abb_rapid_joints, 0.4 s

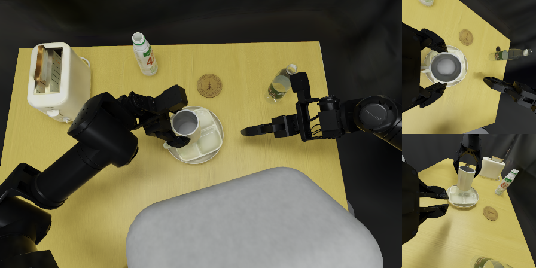R joints -49 -68 70 -109 -114 44 -6, 352 -125 133, 10 67 -74, 28 -73 -62, 13. L joints -26 40 -42 -126 -1 69 -59, 374 58 138, 7 -54 -84, -98 -19 4, 80. Camera 150 22 891, 25 -1 -97, -4 -100 0
T_ROB_R: MoveAbsJ [-49.4,-67.7,70.1,-108.7,-114.1,44.2,-5.7], vmax, fine, tool0;
T_ROB_R: g_MoveTo 13.4;
T_ROB_L: MoveAbsJ [-26.2,40.0,-42.3,-126.5,-1.1,68.6,-58.9], vmax, fine, tool0;
T_ROB_L: g_MoveTo 80.0;

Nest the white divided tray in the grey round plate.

T_ROB_R: g_MoveTo 13.8;
T_ROB_L: MoveAbsJ [-32.3,39.4,-49.9,-127.3,-2.2,71.4,-58.0], vmax, fine, tool0;
T_ROB_L: g_MoveTo 39.0;
